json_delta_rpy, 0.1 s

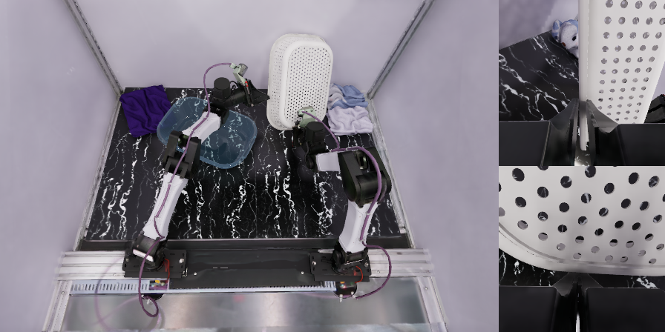R 506 -180 56, 90 22 -36, 24 -97 0, 0. L 609 -54 144, 46 -89 2, -71 -35 61, 11. Camera -147 31 958, 47 -3 -88, 1 -100 4

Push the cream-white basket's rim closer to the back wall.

{"right": {"position": {"x": 1.9, "y": 0.3, "z": 0.3}, "rotation": {"roll": 0.0, "pitch": -0.1, "yaw": 0.0}}, "left": {"position": {"x": 3.5, "y": 3.6, "z": -2.4}, "rotation": {"roll": 0.8, "pitch": 0.2, "yaw": 1.3}, "grip": 0.62}}
